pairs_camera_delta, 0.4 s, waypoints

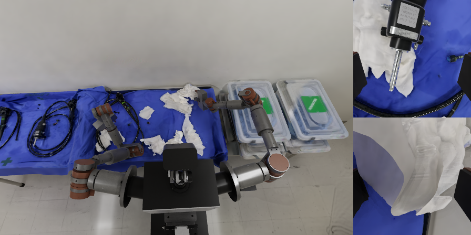R 169 -182 1523, -33 -44 84, -14 -85 -50, 72. L -475 49 1321, -5 27 96, 71 -67 22, 72. Camera 1321, 0 -49 -87

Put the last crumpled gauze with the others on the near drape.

R: position x=+0 y=-3 z=-2 rotation rx=-0.2 ry=-0.1 rz=-0.1 grip=-1 | L: position x=+2 y=+1 z=+1 rotation rx=-0.1 ry=+0.0 rz=+0.0
